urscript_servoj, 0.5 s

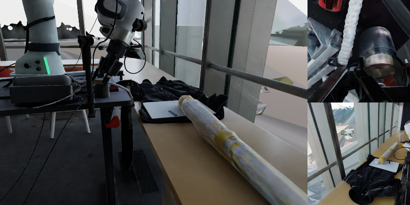R joints 6 13 -33 -154 -26 143 151, 237 -213 174, -45 -20 -87, 42 -91 -1, 48. Camera 243 -1041 357, 23 92 -32, 97 -24 1
servoj([0.1022, 0.2220, -0.5792, -2.6884, -0.4569, 2.4951, 2.6359])
rq_move(116)

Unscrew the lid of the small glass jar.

servoj([0.1165, 0.2308, -0.5457, -2.6652, -0.4143, 2.4744, 2.6338])
rq_move(232)
